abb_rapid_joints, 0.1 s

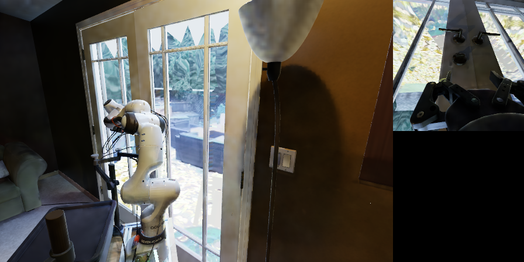R joints 84 25 33 -79 -52 110 82, -118 749 406, 43 44 -79, -72 70 0, 85. Camera 30 -791 813, 21 95 -25, 98 -22 0
MoveAbsJ [83.5,25.1,32.8,-79.3,-52.4,110.3,82.4], vmax, fine, tool0;
g_MoveTo 84.8;

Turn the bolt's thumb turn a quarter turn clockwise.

Stop;
